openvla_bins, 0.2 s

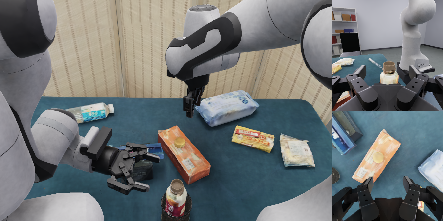R 91 -9 881, 0 74 67, 42 -61 67, 60. L -36 165 703, 96 25 -13, -26 64 -72, 85. Camera 774, 3 -76 -65

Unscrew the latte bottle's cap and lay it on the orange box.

128 128 128 127 129 128 179 128 128 128 128 128 128 255
